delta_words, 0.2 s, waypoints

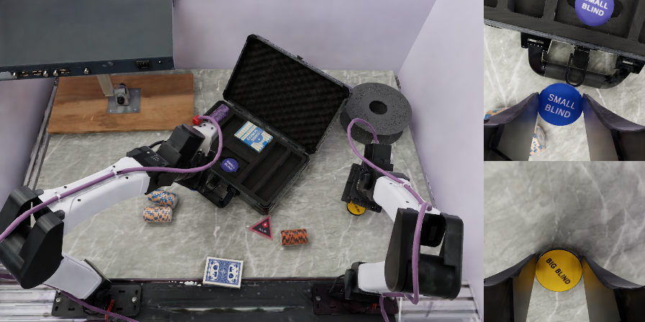R 340 939 438, 18 90 41, 93 -2 -36, 48. L -95 853 462, 29 80 53, 90 -3 -44, 47. Camera 958, 2 86 51, 100 -2 0

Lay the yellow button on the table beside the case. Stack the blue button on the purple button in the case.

R right 8 up 2 away 18 tipaway 3 cw 3 close 14 L right 42 up 17 away 38 tipaway 4 cw 6 tipright 2 close 13
